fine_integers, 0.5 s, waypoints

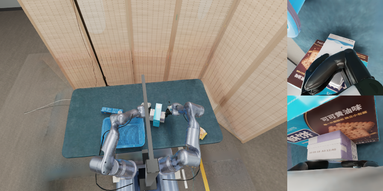R 430 -210 84, -23 65 -72, 83 -26 -50, 21, tips -17 96 112, -34 118 133, -35 78 86, -47 79 69, -62 78 62. L 467 -68 85, -44 -45 -78, 90 -23 -38, 22, tips 18 96 111, 39 119 131, 37 79 83, 48 81 66, 63 81 57. Camera -137 18 1277, 56 -3 -83, -7 -100 -1
43015,-21018,8413,-20342,-12555,-2041,2103,-1718,9620,11178,-3363,11836,13334,-3451,7811,8556,-4651,7873,6945,-6190,7827,6196,46680,-6847,8545,21871,19182,-10319,2205,1828,9642,11102,3877,11912,13128,3727,7884,8306,4761,8085,6555,6306,8137,5696

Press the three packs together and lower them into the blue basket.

43275,-19577,11136,-20016,-12503,-2293,1989,-1718,9619,11180,-3363,11837,13334,-3451,7812,8556,-4648,7874,6940,-6190,7827,6195,46316,-8330,11255,21790,18763,-10677,2021,1829,9641,11105,3877,11913,13129,3727,7884,8306,4761,8085,6555,6306,8137,5696
